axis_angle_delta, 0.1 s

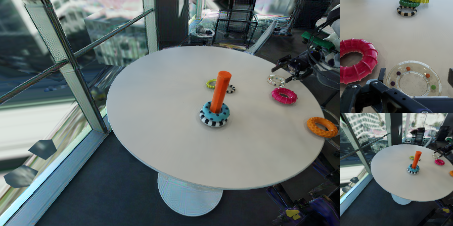R 618 -249 36, 22 83 -51, 97 -25 1, 88. Camera 274 510 465, 62 -33 -71, -48 -88 0

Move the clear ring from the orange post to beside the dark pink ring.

position: -1.0 -2.5 4.6; rotation: 0.39 0.92 -0.07 0.9
